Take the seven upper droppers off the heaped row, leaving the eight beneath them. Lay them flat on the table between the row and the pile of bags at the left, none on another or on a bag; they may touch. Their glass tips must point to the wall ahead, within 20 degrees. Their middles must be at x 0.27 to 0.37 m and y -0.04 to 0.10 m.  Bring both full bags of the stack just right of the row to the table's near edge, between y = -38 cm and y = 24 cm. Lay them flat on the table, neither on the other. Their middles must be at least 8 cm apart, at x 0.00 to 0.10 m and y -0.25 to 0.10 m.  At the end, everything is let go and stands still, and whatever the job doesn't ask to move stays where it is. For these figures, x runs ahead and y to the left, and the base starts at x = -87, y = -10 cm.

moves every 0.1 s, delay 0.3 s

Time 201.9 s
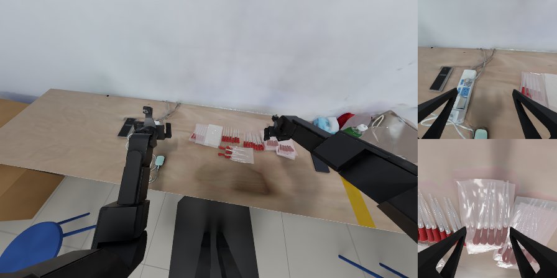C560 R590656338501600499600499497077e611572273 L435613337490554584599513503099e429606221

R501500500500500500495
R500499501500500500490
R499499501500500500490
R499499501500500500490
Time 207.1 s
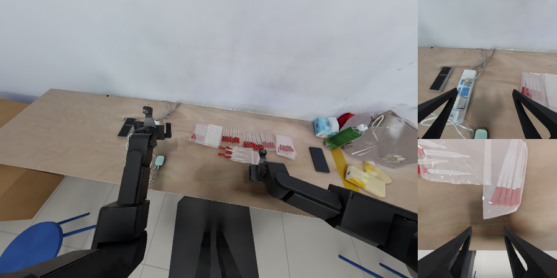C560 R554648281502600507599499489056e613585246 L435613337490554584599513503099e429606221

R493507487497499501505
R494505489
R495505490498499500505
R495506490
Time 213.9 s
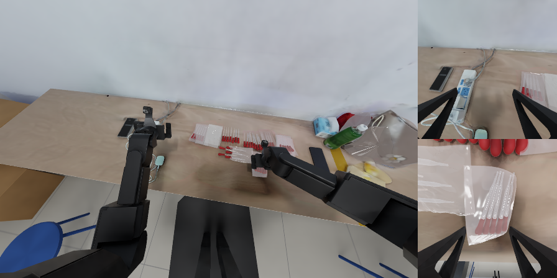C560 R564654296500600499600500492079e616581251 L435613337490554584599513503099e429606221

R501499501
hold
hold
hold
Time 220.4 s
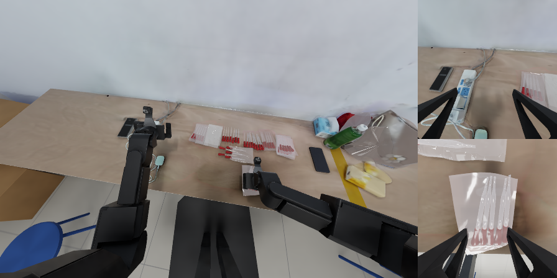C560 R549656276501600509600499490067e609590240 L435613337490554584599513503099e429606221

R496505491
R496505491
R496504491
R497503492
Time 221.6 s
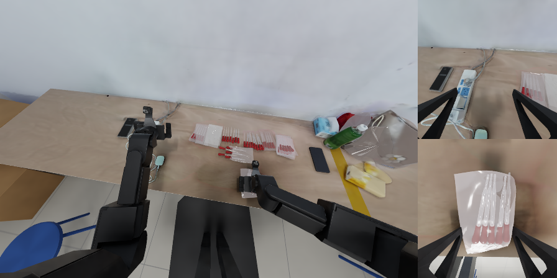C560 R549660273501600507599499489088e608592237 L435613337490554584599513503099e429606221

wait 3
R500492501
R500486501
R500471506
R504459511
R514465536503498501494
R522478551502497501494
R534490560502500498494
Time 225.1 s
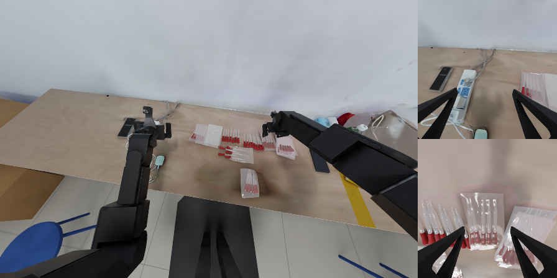C560 R589654344502600499600498496083e608570278 L435613337490554584599513503099e429606221

R498499501
R497498501
R496498501
R495498501
R496498500
R496498500
R498499500
R497499500
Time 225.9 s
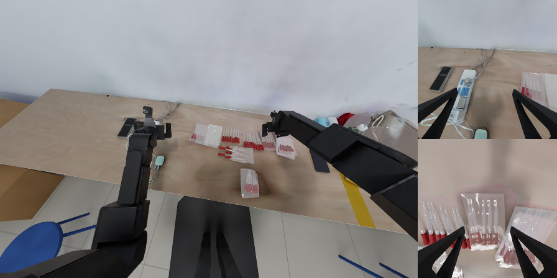C560 R589654344502600499600498496083e608570278 L435613337490554584599513503099e429606221

R498499500
R497499500
R498499500
R498499500
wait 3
R499503499
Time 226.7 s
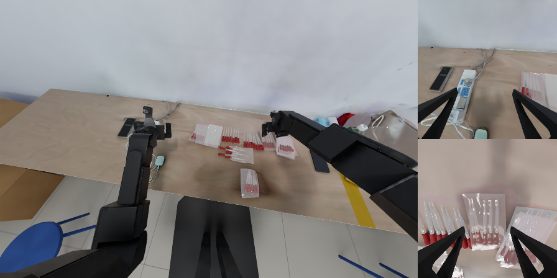C560 R588654344501600499600499496083e607570278 L435613337490554584599513503099e429606221

R499507499500499500500
R500511498
R503513497
R506512497
R506511496
R504508497
R504506497
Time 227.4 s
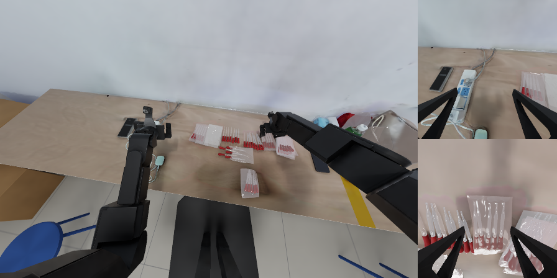C560 R586657344500600500600500498083e606571279 L435613337490554584599513503099e429606221

R504505497
R504504497
R504504497
R504503497
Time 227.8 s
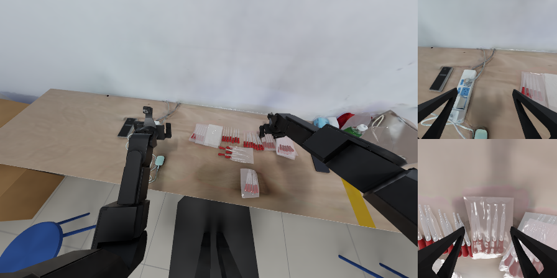C560 R586659344501600499600499497083e604572279 L435613337490554584599513503099e429606221

R504503497
R504503497
R504503497
R504502498
R504501498500501500495
R504501498500501500495
R503501499500501500490
R502501499500500500490
R501500499500500500490
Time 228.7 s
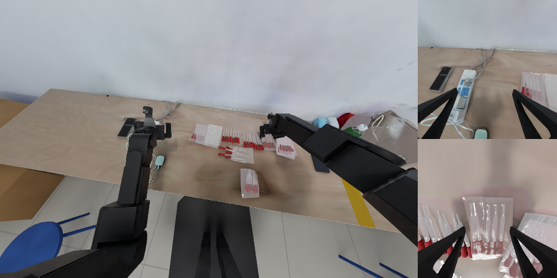C560 R587659344501600499600499497081e604572279 L435613337490554584599513503099e429606221

R499500498500500500490
R499500498500500500490
R499501498499500501490
R500501497499500500490
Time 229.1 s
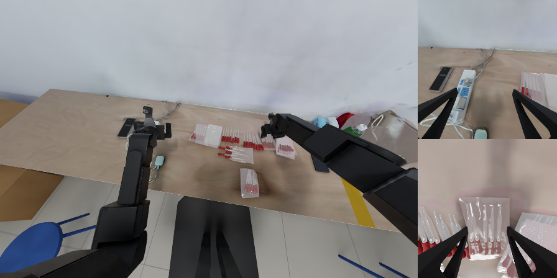C560 R588659345501600500600499497069e604572279 L435613337490554584599513503099e429606221

R501501498500500500490
R500501498500500500490
R501501497499500500490
R500501497499500500490
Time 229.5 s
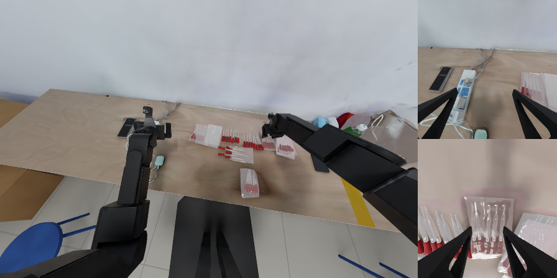C560 R587659345501600500600499497055e604572280 L435613337490554584599513503099e429606221

R501501498500500500490
R500501498500500500490
R501501498499500500490
R500501498499500500490
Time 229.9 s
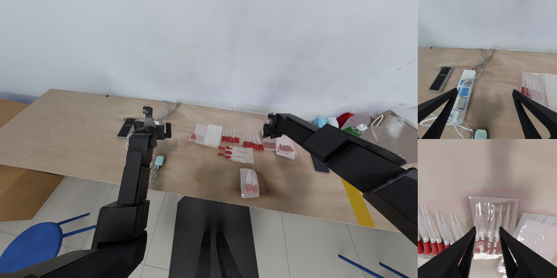C560 R587659345501600500600499497041e604572280 L435613337490554584599513503099e429606221

R501500499500501500490
R501501498500500500490
R501501498500500500490
R500501498499500500490
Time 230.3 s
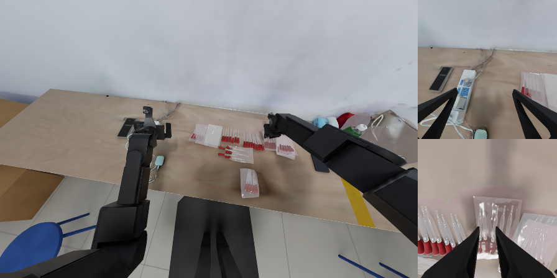C560 R587659345501600500600499497027e604572279 L435613337490554584599513503099e429606221

R500501498500500500491
R502500499500500500493
R501500498500500500494
R500500499500500500495
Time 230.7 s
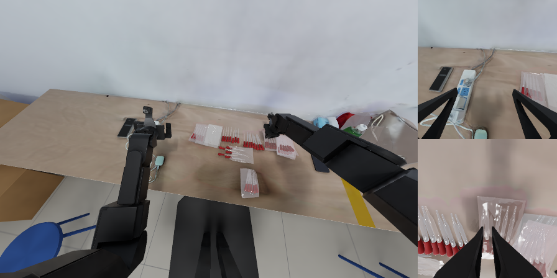C560 R587659345501600500600499497015e604572279 L435613337490554584599513503099e429606221

R498500499500500500495
hold
hold
hold
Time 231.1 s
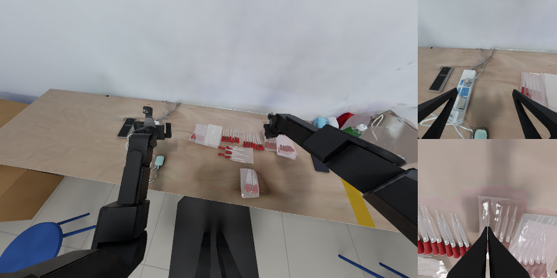C560 R587659344501600500600499497001e604572279 L435613337490554584599513503099e429606221

R499496505500500500505
R500492509
R502483507
R501475506
R498468507503499501500
R500468504503498501500
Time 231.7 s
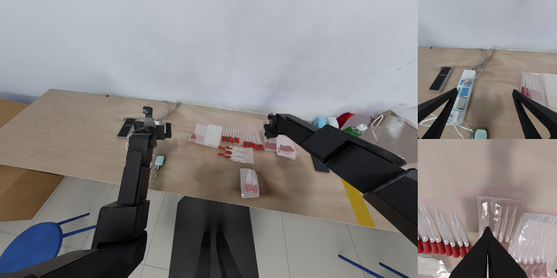C560 R587659344501600498600499496000e605572279 L435613337490554584599513503099e429606221

R501478505
R499487507
R498491508
R498492508
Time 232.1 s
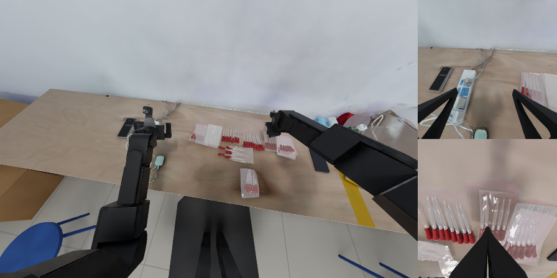C560 R587652342501600497600499497000e609570277 L435613337490554584599513503099e429606221

R499492508
R499492508
R499492508
R499493507
R499494505
R499494505
R500495504
R501496503
R501498501
hold
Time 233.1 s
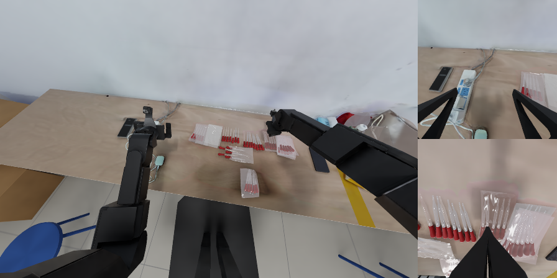C560 R587651343501600499600499498000e609569277 L435613337490554584599513503099e429606221

hold
R501499496
R501499491
R503501476499501500500
R505504463499503500500
R504510445498503500500
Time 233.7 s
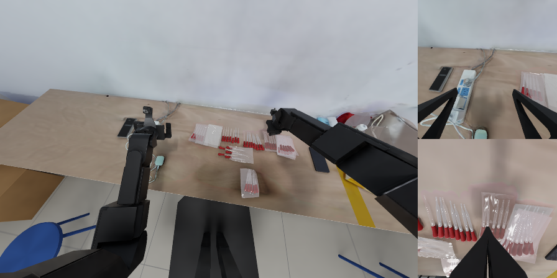C560 R587649344501600500600499497000e610569276 L435613337490554584599513503099e429606221

R502510439497503501500
R499516448498502501500
R499524460
R498527473
